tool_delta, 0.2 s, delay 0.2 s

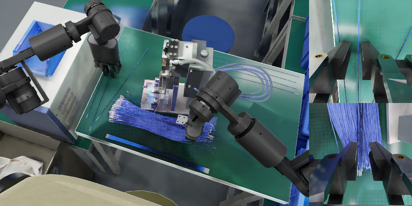R 130 879 315, 9 97 23, 30 -25 92, 16. L -171 923 555, -3 100 1, 96 3 -28, 16. Camera 938, 0 91 42, 100 0 0

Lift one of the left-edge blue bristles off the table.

R500500500500500500502 L500503500499500500484
